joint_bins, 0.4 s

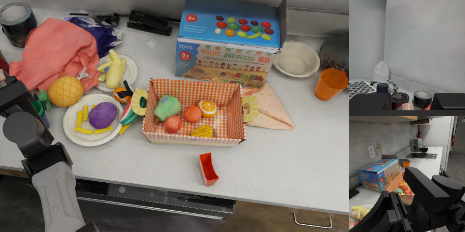R joints 39 128 100 46 -5 -2, 510 437 242, 68 67 32, 69 -72 5, 16. Camera 156 -1 769, 50 6 -86, 13 -99 0

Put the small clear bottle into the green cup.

132 151 151 147 137 127 0
